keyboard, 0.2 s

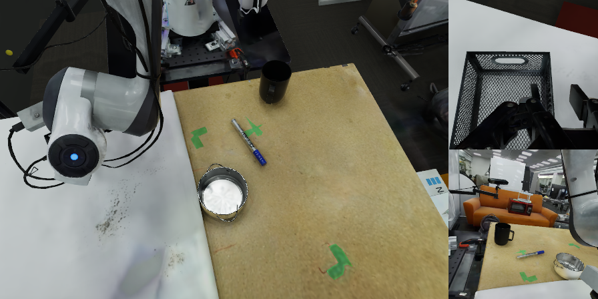R -350 639 389, -36 74 57, 84 0 54, 39. Camera 701, 0 88 47, 100 0 0

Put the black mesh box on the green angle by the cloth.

> f6
